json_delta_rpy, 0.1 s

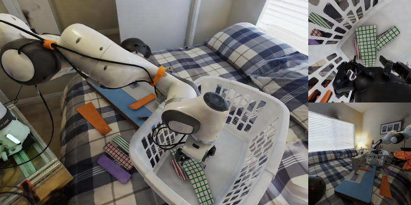R 429 -643 101, 0 0 -100, 79 -62 0, 85. Camera 91 -713 732, 55 45 -70, 65 -76 2

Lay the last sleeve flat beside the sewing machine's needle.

{"arm": {"position": {"x": -0.4, "y": 2.0, "z": 16.6}, "rotation": {"roll": 0.1, "pitch": 0.1, "yaw": 0.2}}}
